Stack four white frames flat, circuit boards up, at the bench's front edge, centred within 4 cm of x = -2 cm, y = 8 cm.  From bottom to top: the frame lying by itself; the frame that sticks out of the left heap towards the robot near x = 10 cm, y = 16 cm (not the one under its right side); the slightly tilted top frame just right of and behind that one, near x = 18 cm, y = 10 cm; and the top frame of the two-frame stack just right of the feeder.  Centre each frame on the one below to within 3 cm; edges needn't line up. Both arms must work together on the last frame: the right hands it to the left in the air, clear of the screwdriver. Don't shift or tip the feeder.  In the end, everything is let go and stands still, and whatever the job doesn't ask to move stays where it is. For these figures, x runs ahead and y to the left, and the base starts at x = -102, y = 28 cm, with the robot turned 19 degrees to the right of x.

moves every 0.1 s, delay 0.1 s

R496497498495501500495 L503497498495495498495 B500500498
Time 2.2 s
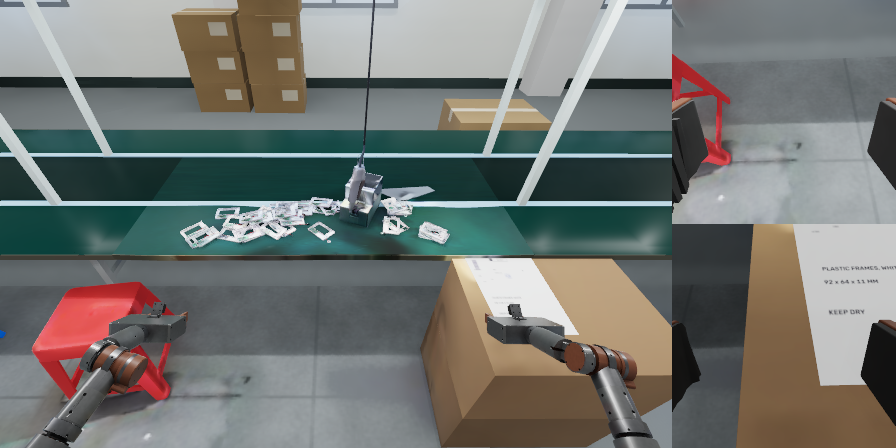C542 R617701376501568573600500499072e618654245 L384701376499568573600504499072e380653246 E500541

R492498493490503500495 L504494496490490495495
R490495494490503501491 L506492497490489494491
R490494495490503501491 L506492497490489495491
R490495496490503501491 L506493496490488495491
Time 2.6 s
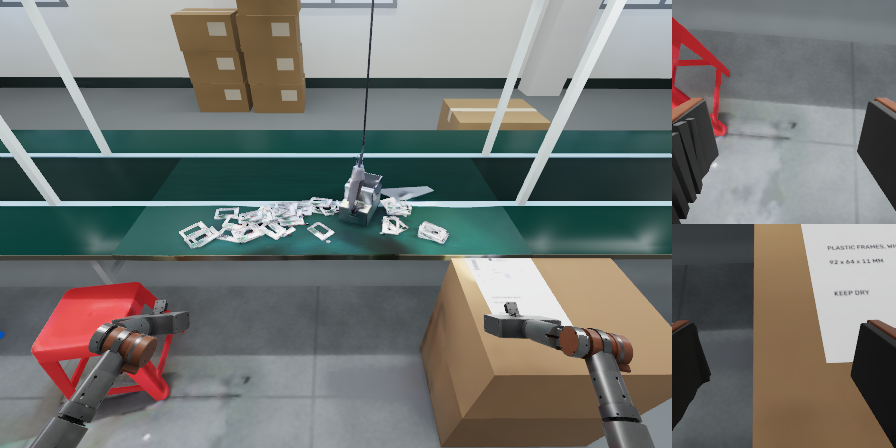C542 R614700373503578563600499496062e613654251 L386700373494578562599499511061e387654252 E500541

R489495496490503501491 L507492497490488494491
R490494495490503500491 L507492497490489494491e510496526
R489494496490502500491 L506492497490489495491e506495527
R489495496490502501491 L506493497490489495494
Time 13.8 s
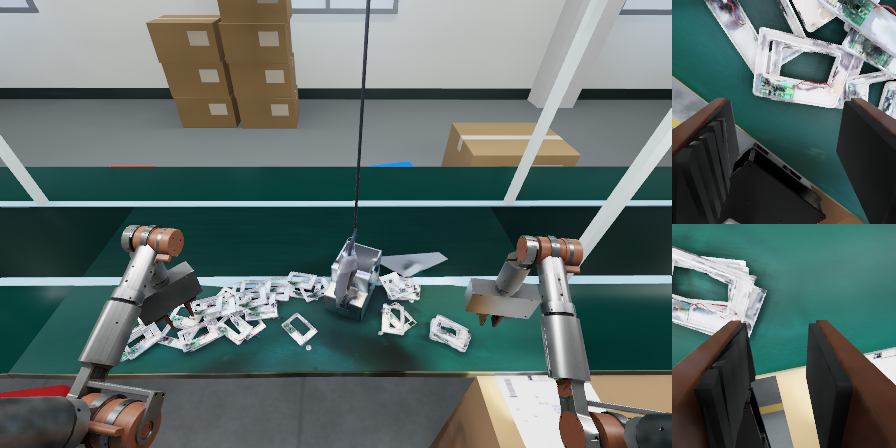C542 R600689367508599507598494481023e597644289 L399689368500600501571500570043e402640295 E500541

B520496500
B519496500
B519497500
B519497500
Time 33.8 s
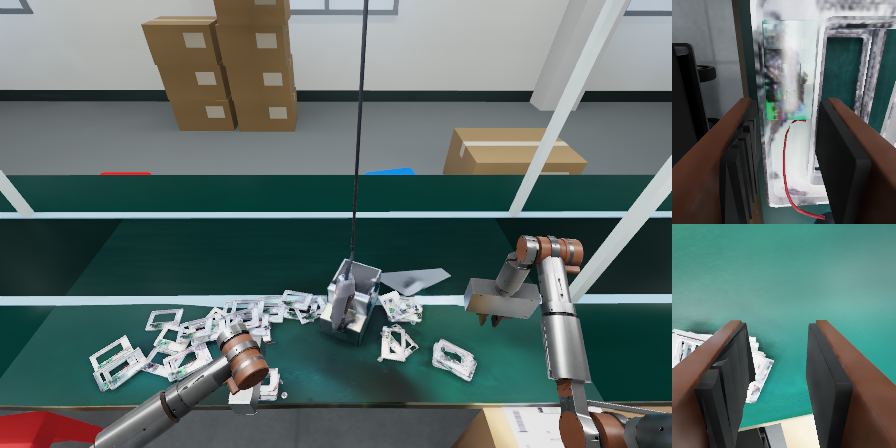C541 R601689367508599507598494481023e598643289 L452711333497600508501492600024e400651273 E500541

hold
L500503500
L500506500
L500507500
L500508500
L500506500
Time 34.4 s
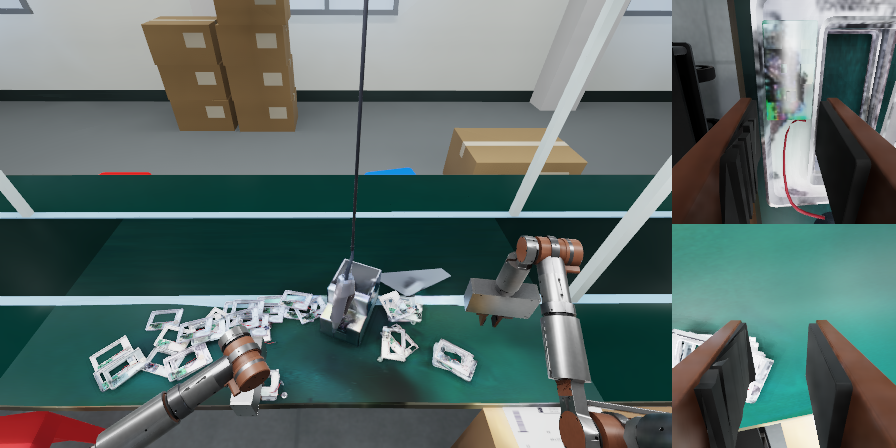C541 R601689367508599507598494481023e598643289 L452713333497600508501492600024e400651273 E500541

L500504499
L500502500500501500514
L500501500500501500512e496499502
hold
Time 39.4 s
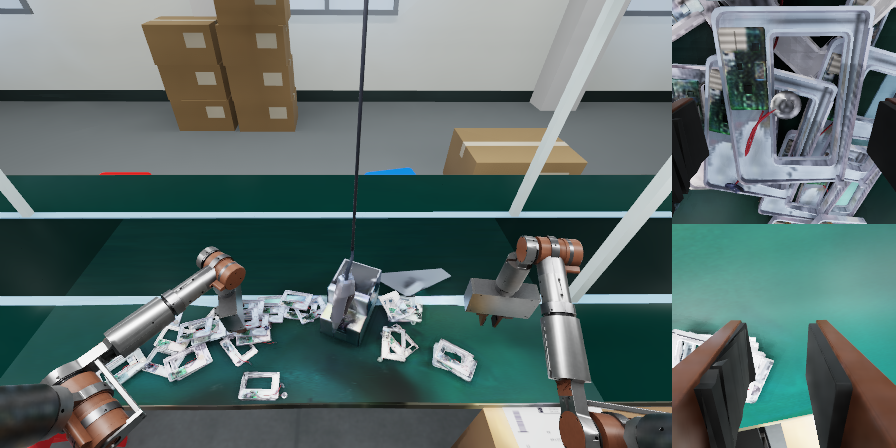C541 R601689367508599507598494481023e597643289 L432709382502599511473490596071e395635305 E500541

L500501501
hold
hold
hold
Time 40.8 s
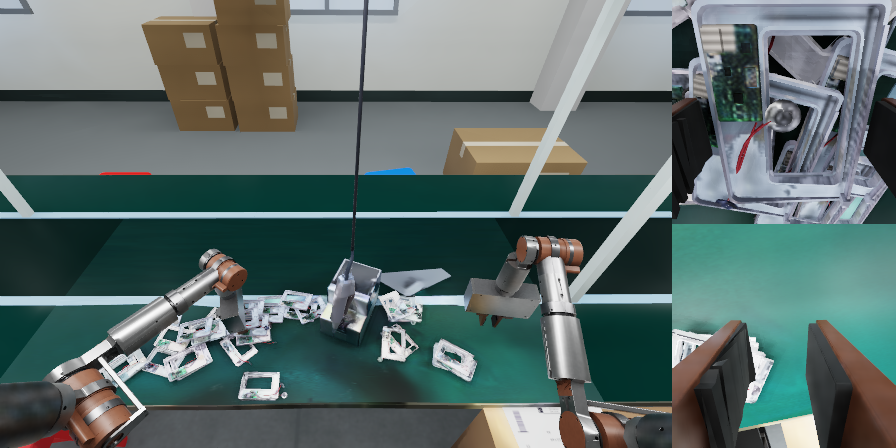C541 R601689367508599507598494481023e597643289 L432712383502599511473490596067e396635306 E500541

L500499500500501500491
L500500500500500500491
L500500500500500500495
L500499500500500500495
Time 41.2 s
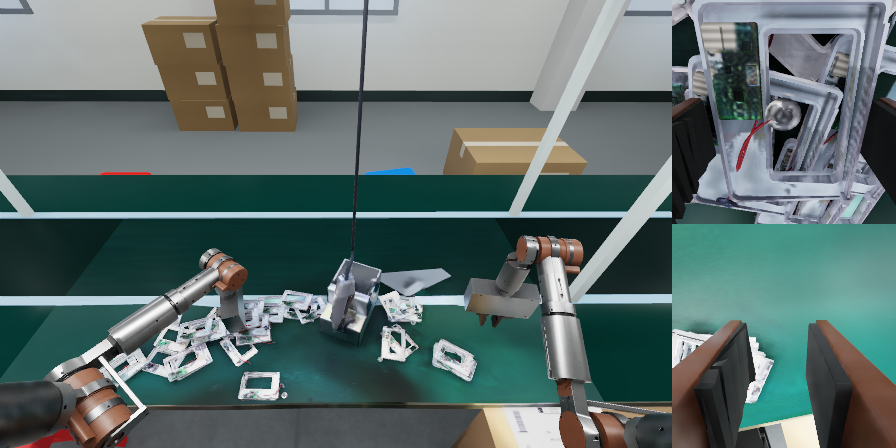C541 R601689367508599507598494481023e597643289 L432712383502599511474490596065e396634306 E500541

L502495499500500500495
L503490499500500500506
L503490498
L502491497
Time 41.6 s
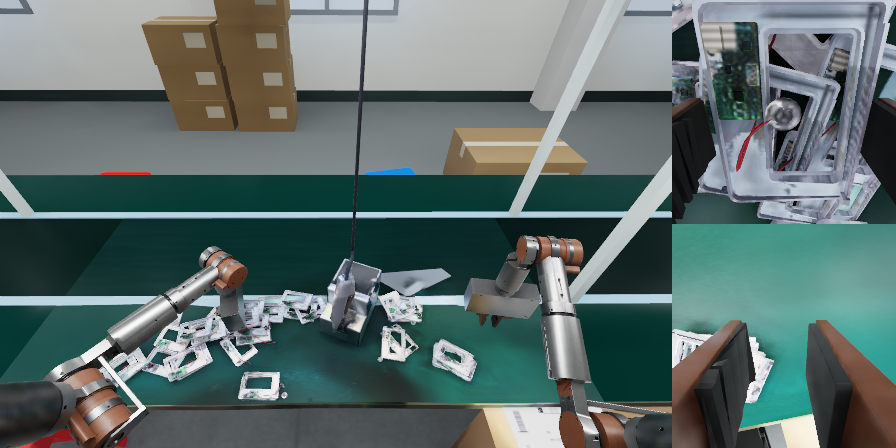C541 R601689367508599507598494481023e597643289 L433709383502599511474490596065e396635306 E500541

L502491498
L502492497
L501496499
hold
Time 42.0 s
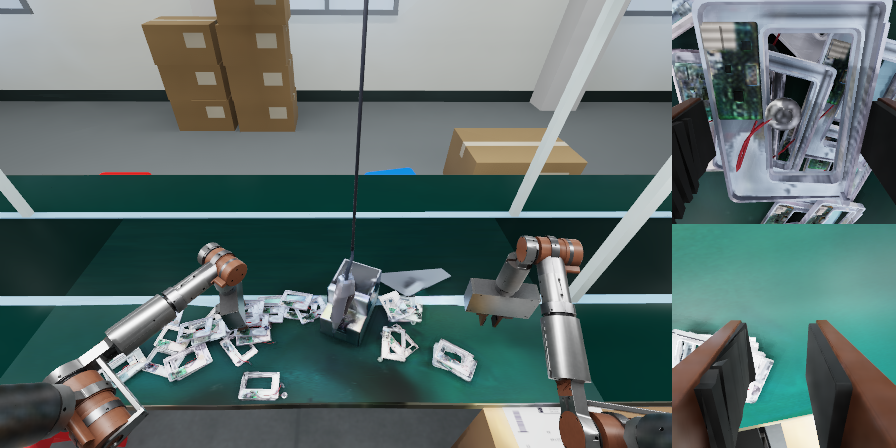C541 R601689367508599507598494481023e598643289 L434705382503599511473490596065e396635305 E500541

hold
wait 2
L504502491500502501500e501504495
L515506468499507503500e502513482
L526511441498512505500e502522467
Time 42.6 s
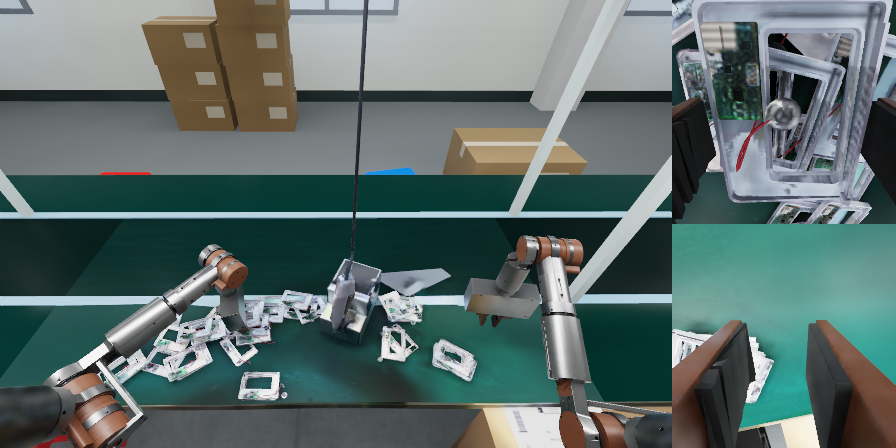C541 R601689367508599507598494481023e598643289 L435706378501599511476490597065e396637302 E500541

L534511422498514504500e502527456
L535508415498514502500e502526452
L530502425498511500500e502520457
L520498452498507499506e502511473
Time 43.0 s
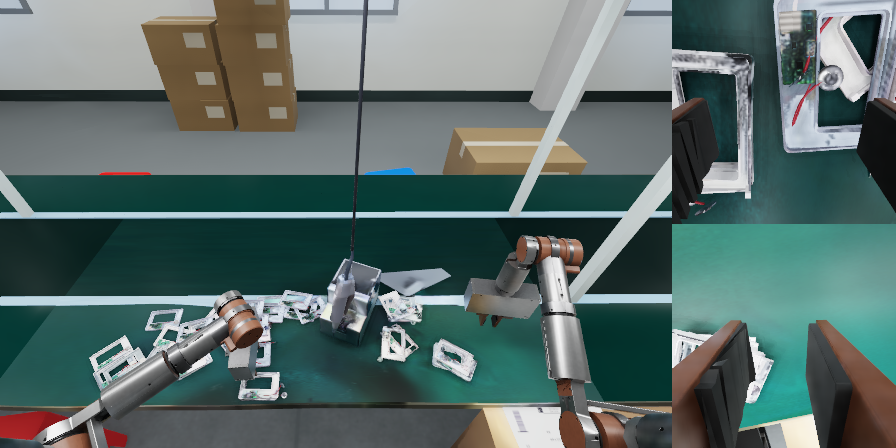C541 R601689367508599507598494481023e598643289 L448709347498600508496491600062e397647287 E500541

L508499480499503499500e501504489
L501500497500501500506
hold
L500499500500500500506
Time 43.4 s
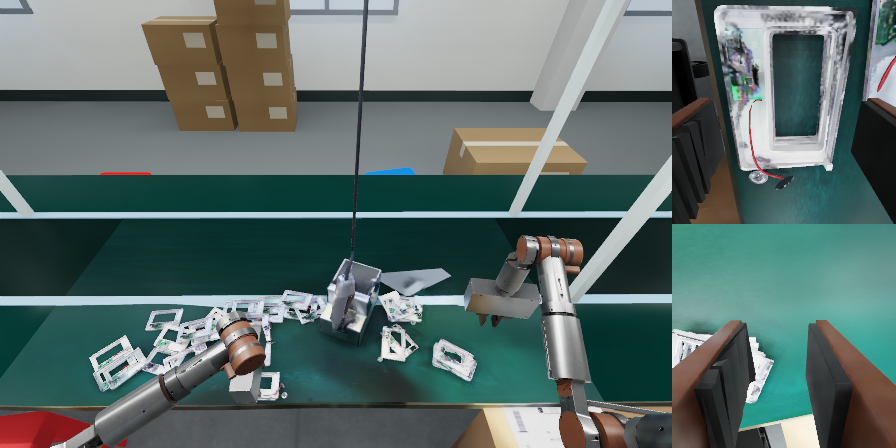C541 R601689367508599507598494481023e598643289 L452709338499600507500493600056e397649280 E500541

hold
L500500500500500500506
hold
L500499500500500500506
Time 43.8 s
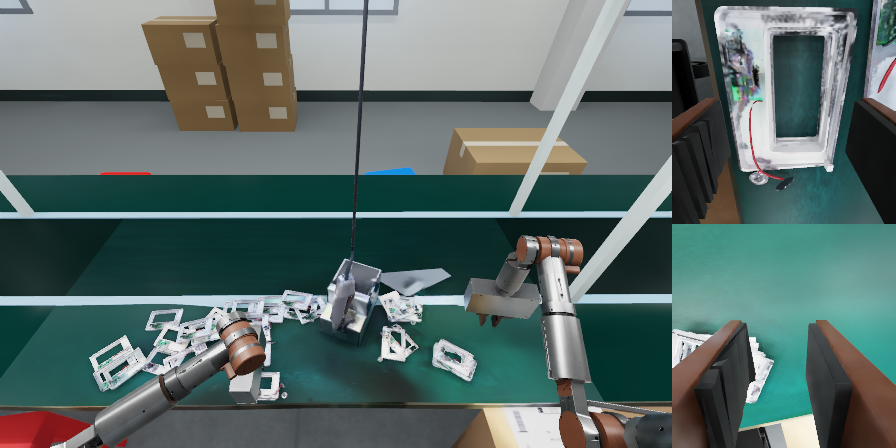C541 R601689367508599507598494481023e598643289 L452709338499600507500493600051e397649280 E500541

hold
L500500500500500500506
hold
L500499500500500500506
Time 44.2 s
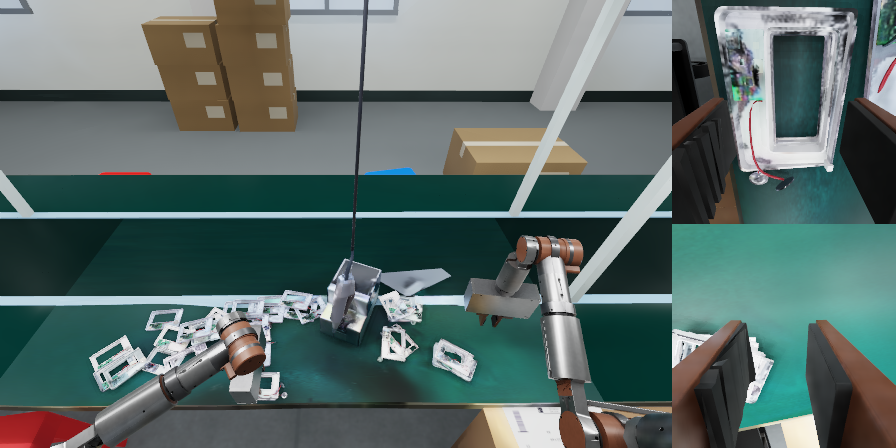C541 R601689367508599507598494481023e598643289 L452709338499600507500493600046e397649280 E500541

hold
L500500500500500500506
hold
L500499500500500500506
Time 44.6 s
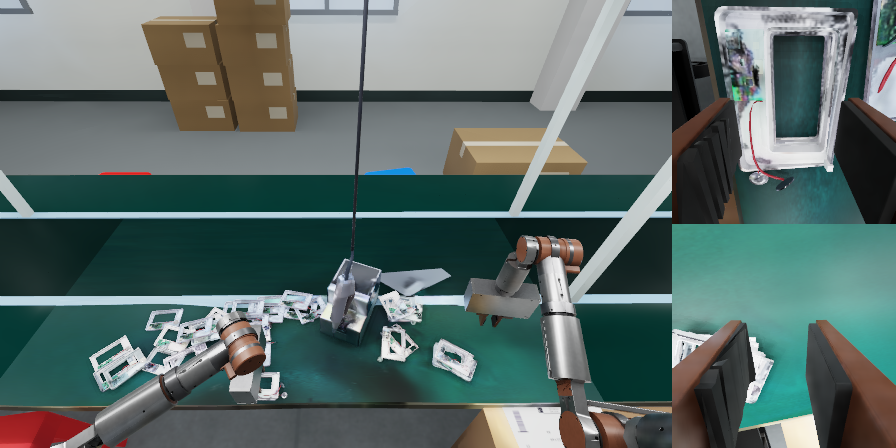C541 R601689367508599507598494481023e598643289 L452709338499600507500493600041e397649280 E500541

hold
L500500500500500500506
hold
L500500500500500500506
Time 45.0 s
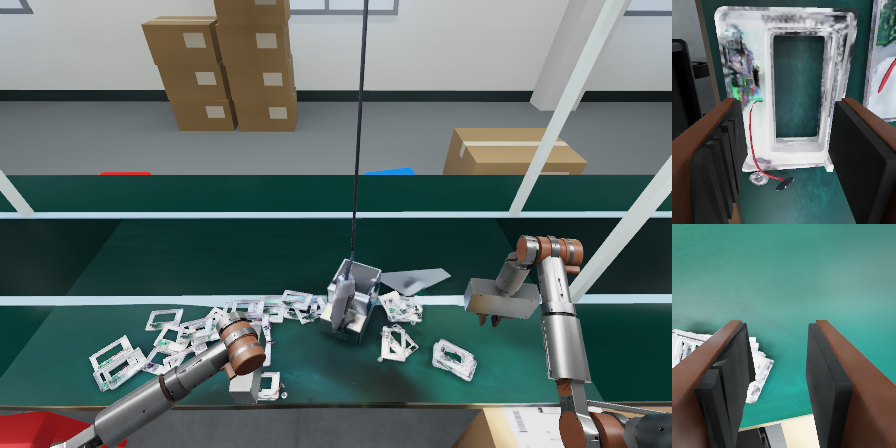C541 R601689367508599507598494481023e598643289 L452709338499600507500493600035e397649280 E500541

hold
L500499500500500500506
hold
L500500500500500500506
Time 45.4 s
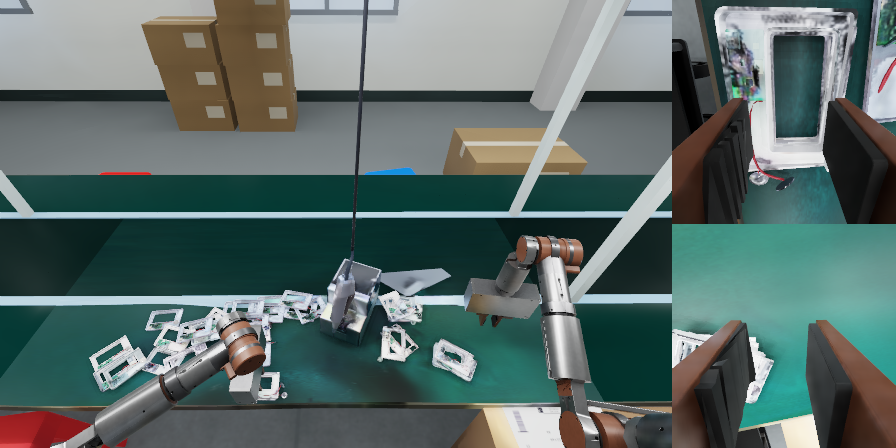C541 R601689367508599507598494481023e598643289 L452709338499600507500493600030e397649280 E500541

hold
L500499500500500500506
hold
L500500500500500500506
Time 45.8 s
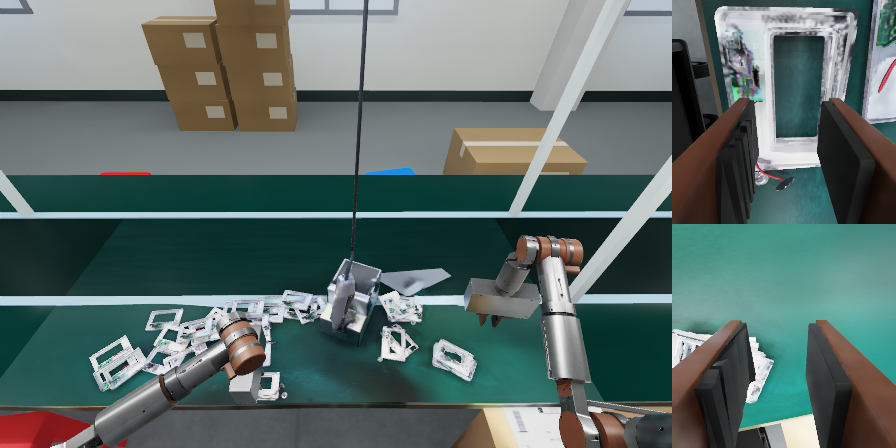C541 R601689367508599507598494481023e598643289 L452709338499600507500493600025e397649280 E500541

hold
L500499500500500500506
hold
L500500500500500500506
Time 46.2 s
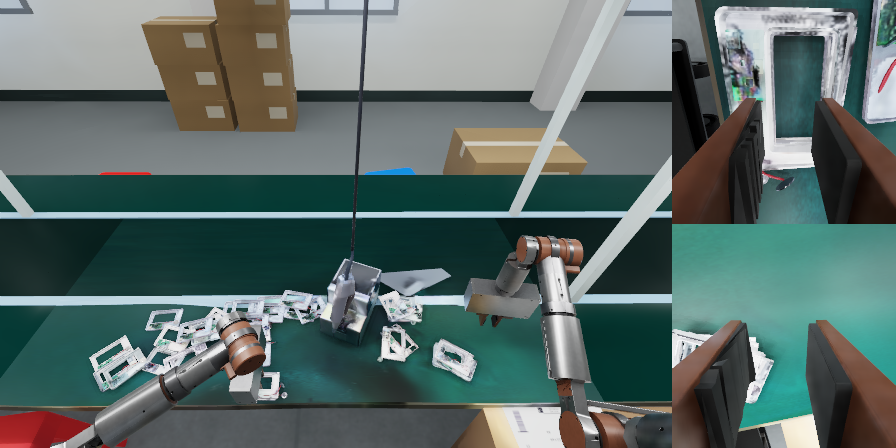C541 R601689367508599507598494481023e598643289 L452709338499600507500493600020e397649280 E500541

hold
L500499500500500500506
hold
L500500500500500500506
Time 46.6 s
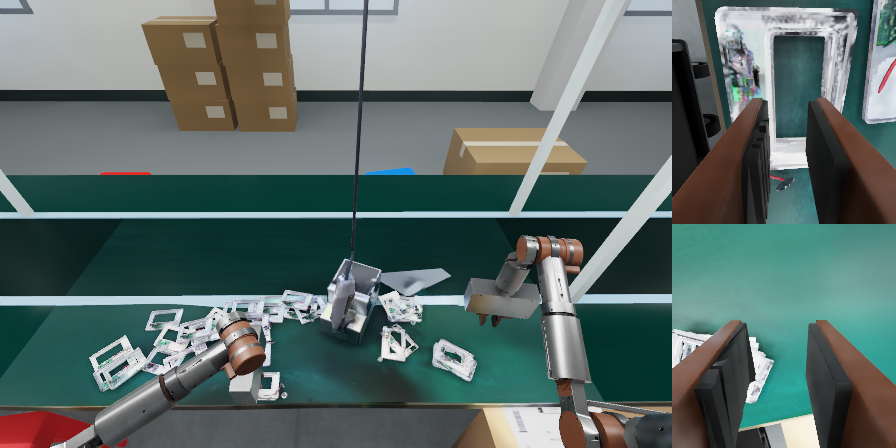C541 R601689367508599507598494481023e598643289 L452709338499600507500493600015e397649280 E500541

hold
L500500500500500500506
hold
L500499500500500500506
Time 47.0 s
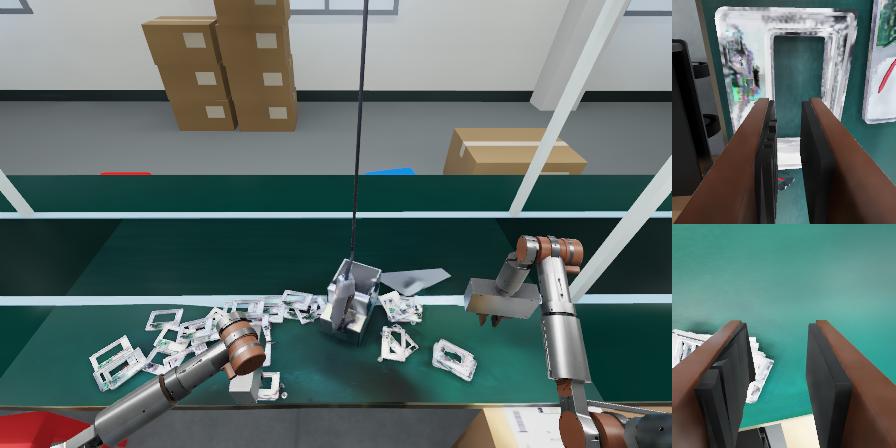C541 R601689367508599507598494481023e598643289 L452709338499600507500493600009e397649280 E500541

hold
L500500500500500500506
hold
L500500500500500500506
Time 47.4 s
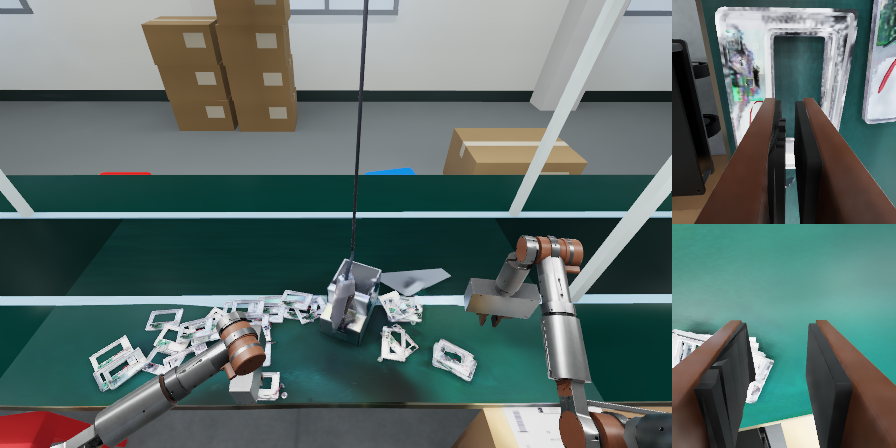C541 R601689367508599507598494481023e598643289 L452709338499600507500493600004e397649280 E500541

hold
L500499500500500500506
hold
L500500500500500500506
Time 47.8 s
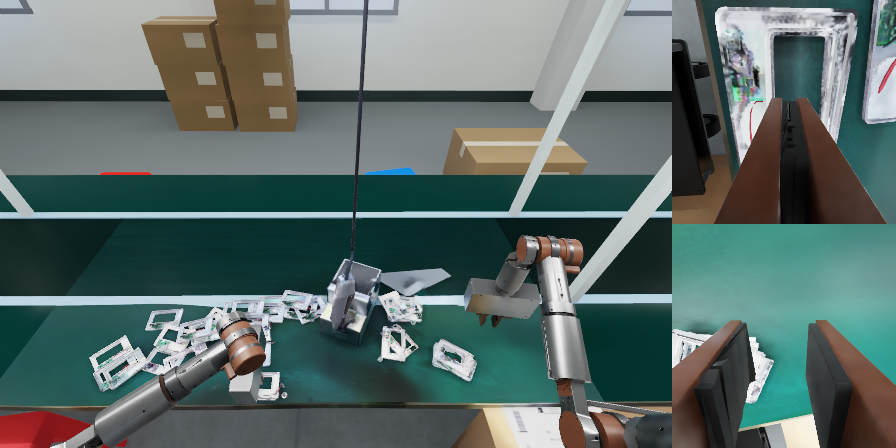C541 R601689367508599507598494481023e598643289 L452709338499600507500493600000e397649280 E500541

hold
L500499501500501500500e500499501
L500499503501505501500e500499502
L501500506503511502500e499498504
L501500509504517503500e498498506
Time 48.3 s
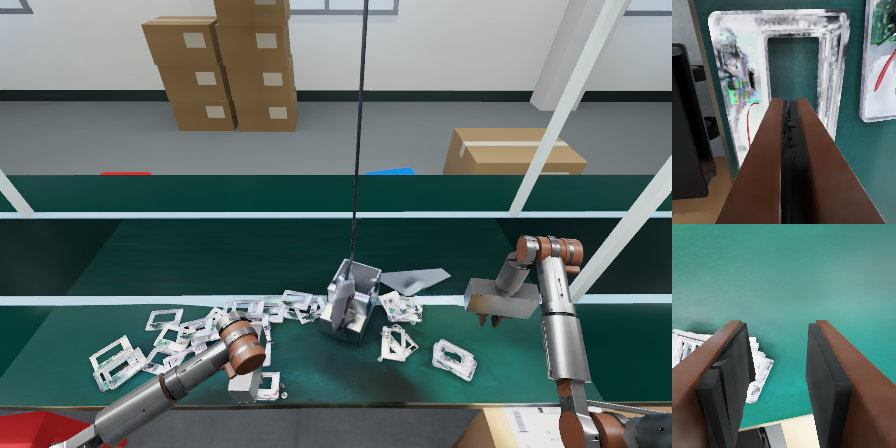C541 R601689367508599507598494481023e598643289 L452709339499600508506492599000e397649281 E500541

L500499511504520505500e498497508
L500499512504523506500e497496509
L501499514505526506500e496496509
L501499515505528507500e495496509
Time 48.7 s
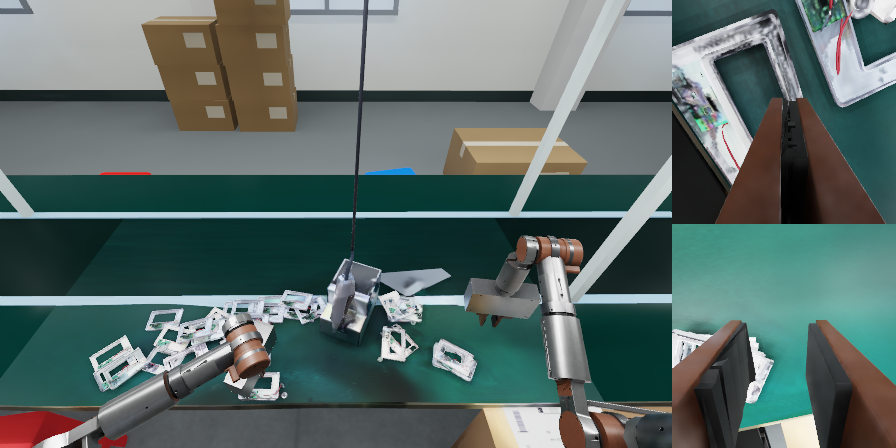C541 R601689367508599507598494481023e598643289 L452709344495599516539487591000e396648284 E500541

L500499516505530508500e495495511
L500499516505530509500e495495510
L500498515505529510500e496495510
L501498514505528510500e496495510
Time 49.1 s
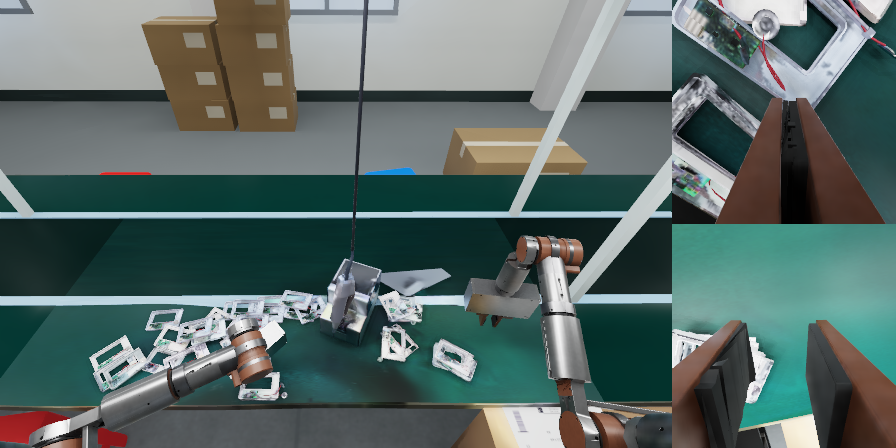C541 R601689367508599507598494481023e598643289 L453708350493596526577489563000e394646288 E500541

L501499514504526510500e496495509
L500498512503523510500e497495509
L500498511503521509500e497496507
L500499509502517507500e497497505
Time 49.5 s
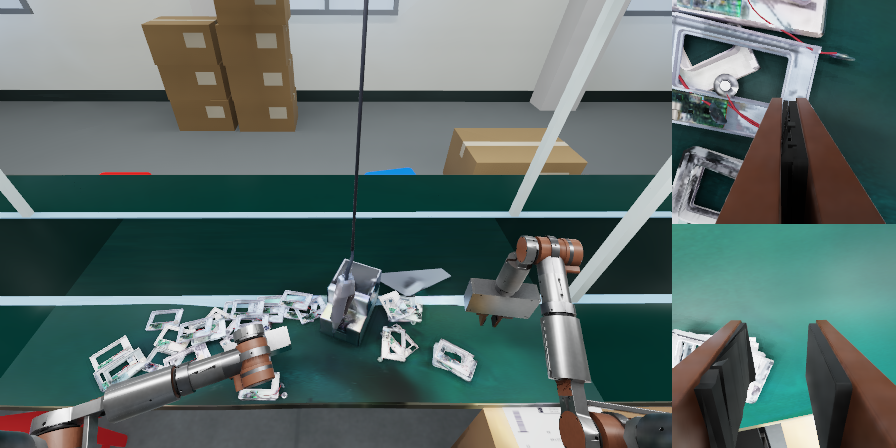C541 R601689367508599507598494481023e598643289 L453708356491593535596499528000e393644292 E500541

L500499506502512505500e498497504
L500499503501507503500e498498502
Le500499501
hold
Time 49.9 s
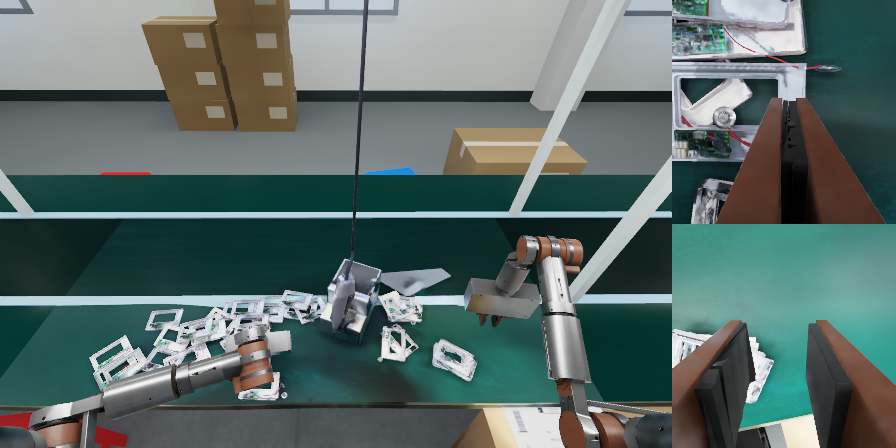C541 R601689367508599507598494481023e598643289 L453708358490592539599505513000e392644293 E500541

hold
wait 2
L500502501500500500530
L501504502500500500530
L500504502500501500512
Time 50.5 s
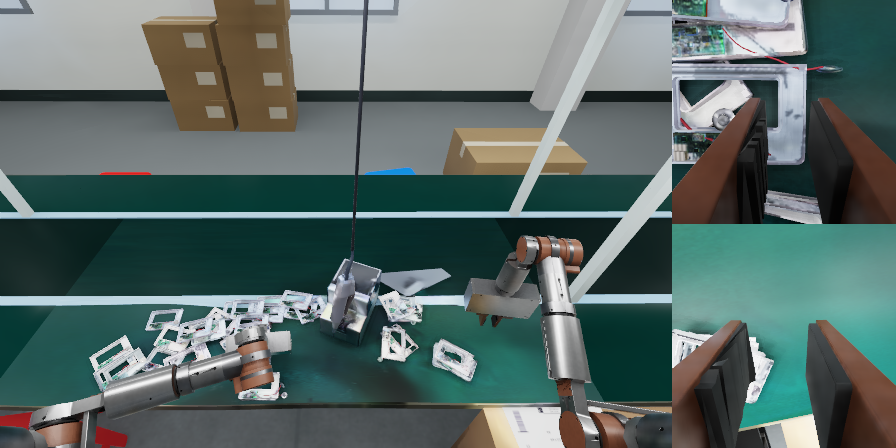C541 R601689367508599507598494481023e598643289 L453708359490592539599505513023e392644293 E500541

L500504502e507505489
L501504501e509506487
L501504500
L501502501
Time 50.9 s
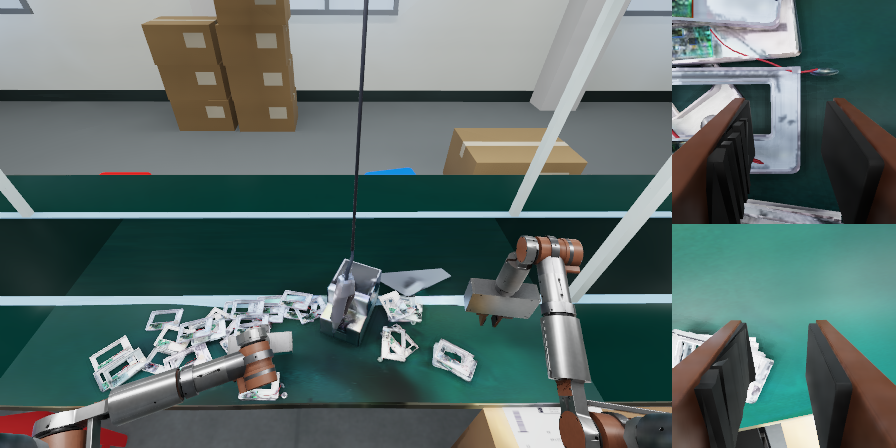C541 R601689367508599507598494481023e598643289 L454710359491592539599505511029e394645291 E500541

L500502501
L500502501499500500500
L500502501e504502494
Le504503493
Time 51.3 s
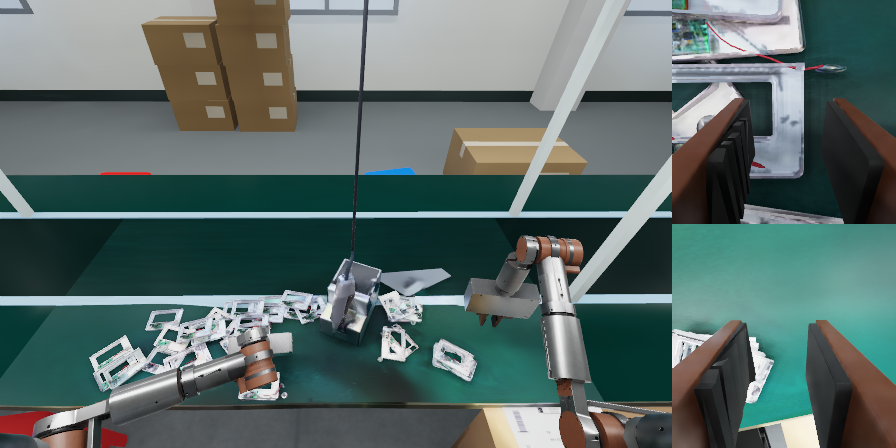C541 R601689367508599507598494481023e598643289 L454711360491592539599505511029e395645291 E500541

L500502500
L500502501
L499502501
L499501501
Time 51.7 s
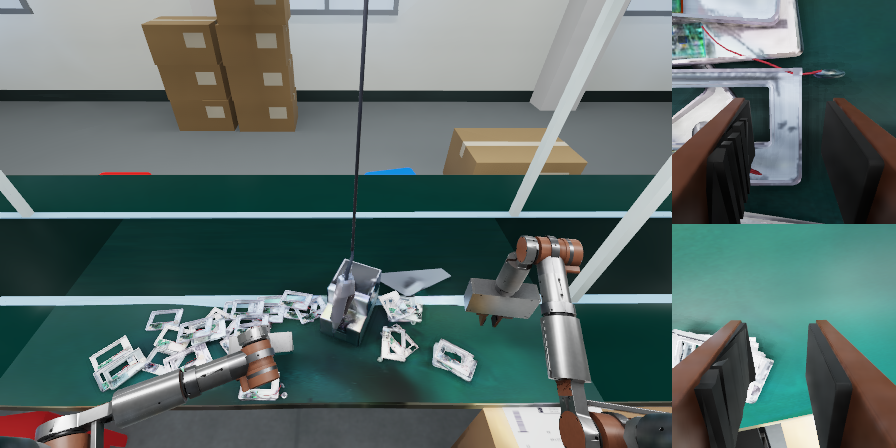C541 R601689367508599507598494481023e598643289 L454712360491592538599505511029e396645290 E500541

L500501501
L500502501
L500502501
L500502501
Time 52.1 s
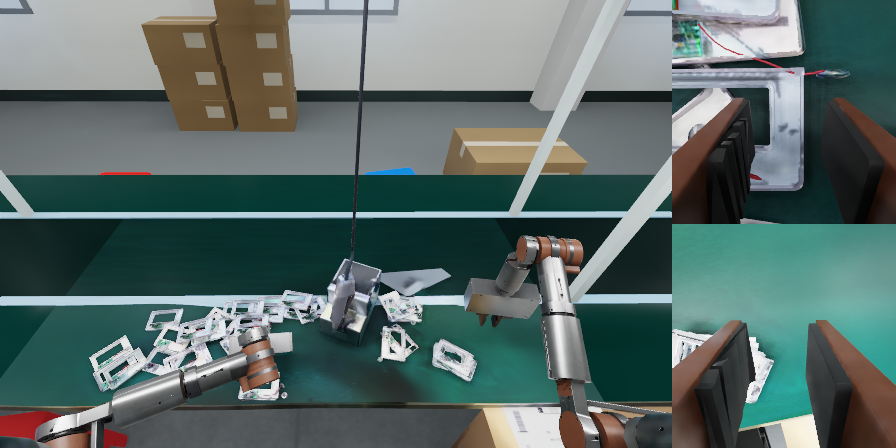C541 R601689367508599507598494481023e598643289 L454713360491592538599505511029e396645290 E500541

hold
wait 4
L499500501
L499501502
L499503502
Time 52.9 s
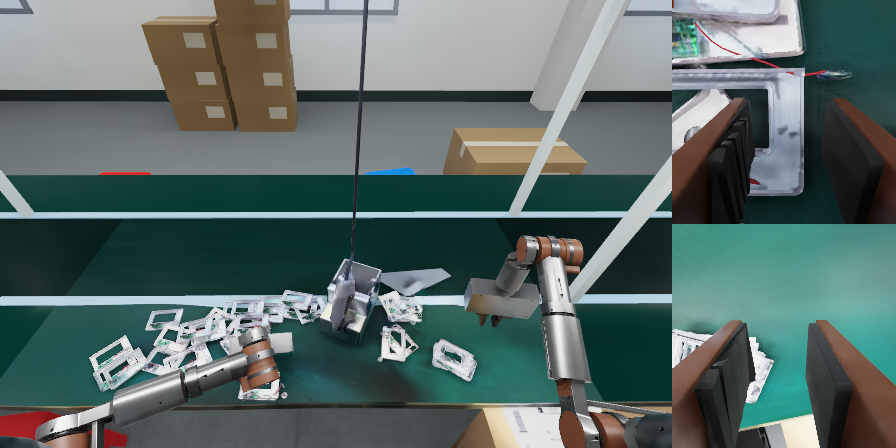C541 R601689367508599507598494481023e598643289 L454714361491592538599505511029e396645290 E500541

L500504502
L500503502
L500502501
L500501501500500500495
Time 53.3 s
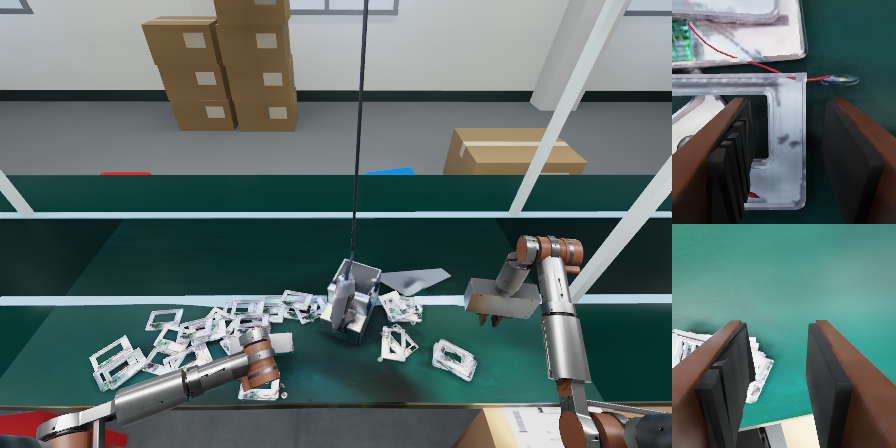C541 R601689367508599507598494481023e597643289 L453715362491592538599506511029e396645290 E500541

L499500500500500500495
L500499500500500500491
L500500500500500500491
L500500500500499499491
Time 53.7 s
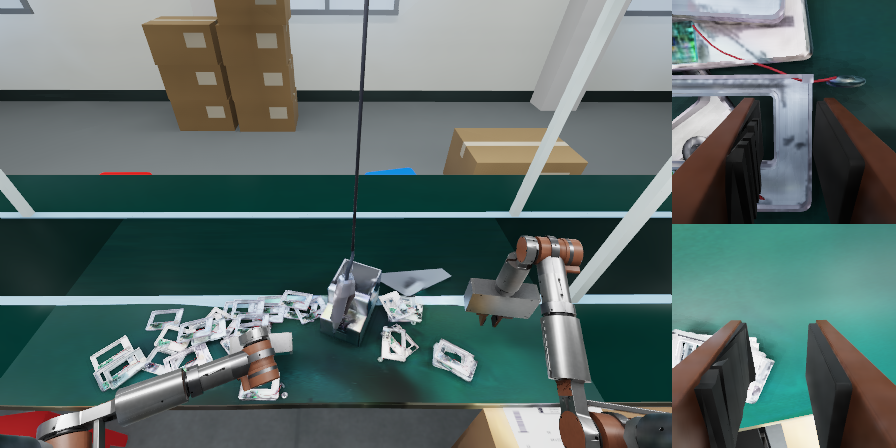C541 R601689367508599507598494481023e598643289 L453715362490592538599506511020e396645290 E500541

L500500500500499500491
L500499500500500500493
L500499500500500500494
L499500500500500500495
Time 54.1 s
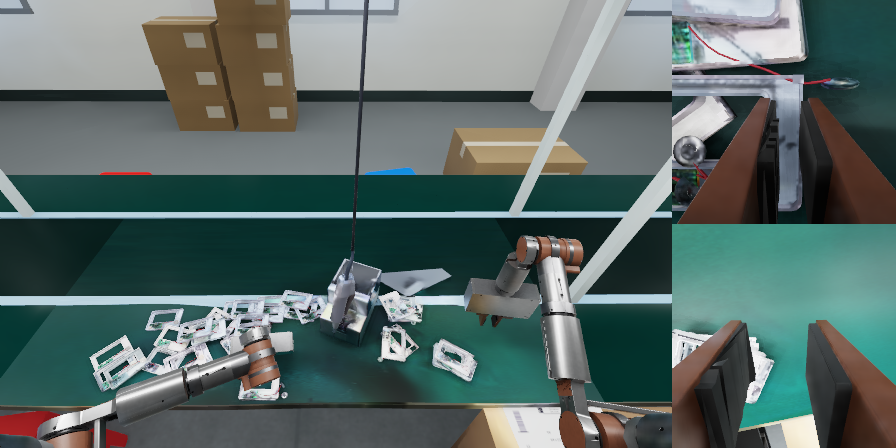C541 R601689367508599507598494481023e598643289 L454715362491592538599505512007e397645290 E500541

L500499500500500500495
hold
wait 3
L500495500500500500506
L501489499
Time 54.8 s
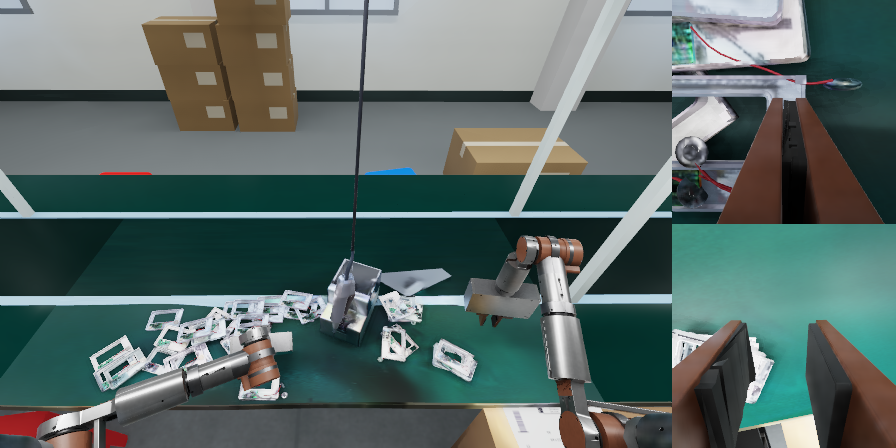C541 R601689367508599507598494481023e598643289 L453715362491592538599505512000e396645290 E500541

L502488498
L502489497
L501490497
L501490498
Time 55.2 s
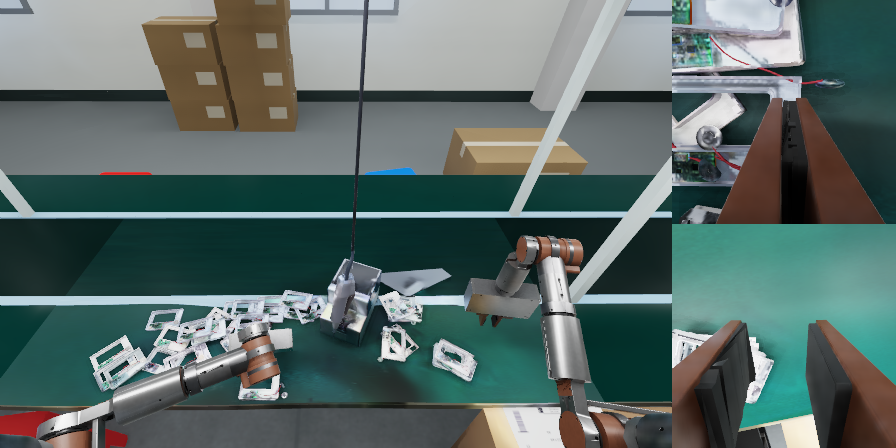C541 R601689367508599507598494481023e598643289 L454710361490592538599505512000e396645290 E500541

L500494499
hold
hold
hold
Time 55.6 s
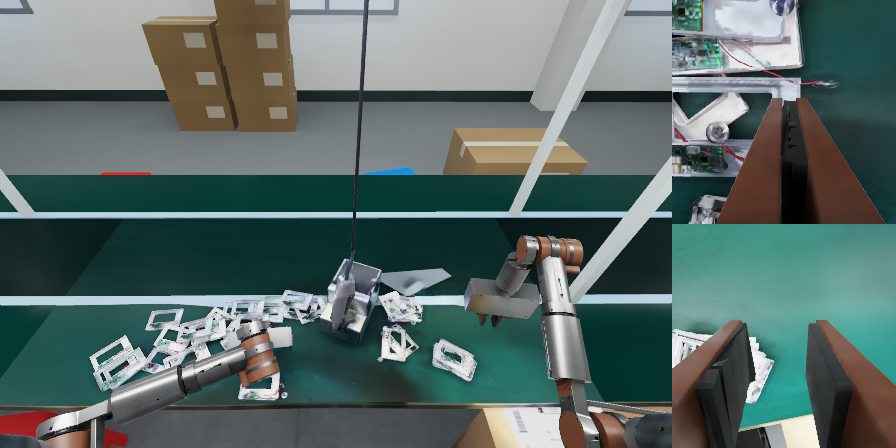C541 R601689367508599507598494481023e598643289 L454708361491592538599505512000e396645290 E500541

L500502500499501499529
L499505500498501498529
L498506500498500498511
L498506500499500498500
L499503499
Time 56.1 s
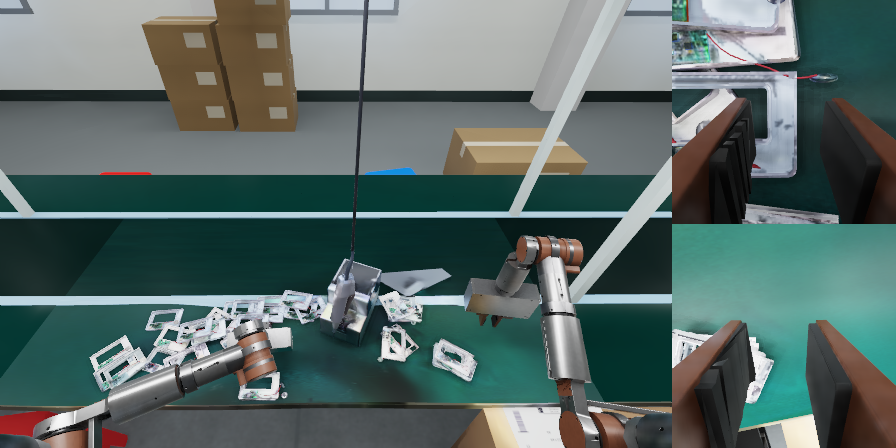C541 R601689367508599507598494481023e598643289 L454710361494593537599502511028e395645290 E500541

L498503499499500499500
L499504500498500498500
L499503500
L499503501
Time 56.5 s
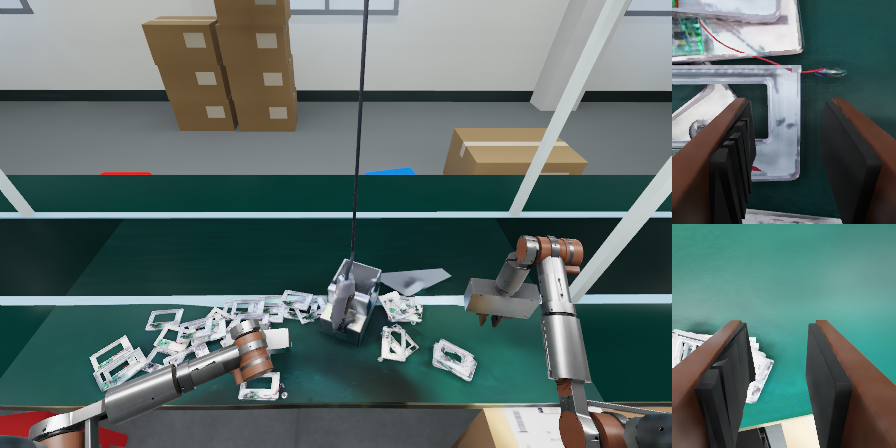C541 R601689367508599507598494481023e598643289 L454712360496594535599500511028e394645290 E500541

L499503501
L500502501
L500502501
L500502501
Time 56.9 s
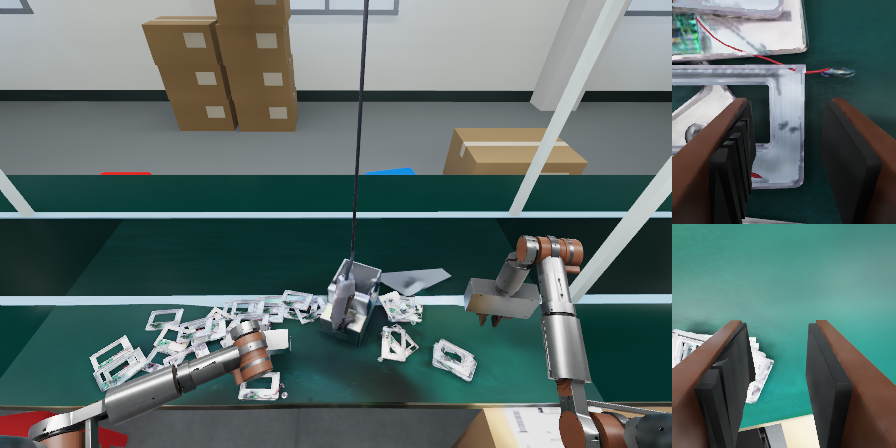C541 R601689367508599507598494481023e598643289 L453713361496594535599501511028e394645290 E500541

L500502501
hold
L500501500
L500502501
